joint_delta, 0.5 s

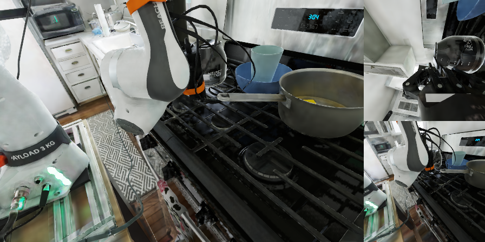R joints -5 14 -18 -163 127 78 94, 479 33 179, 85 51 16, 15 5 -99, 24. Camera 152 -463 356, 36 70 -61, 83 -54 -13

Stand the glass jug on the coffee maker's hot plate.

R485475438507326562418499
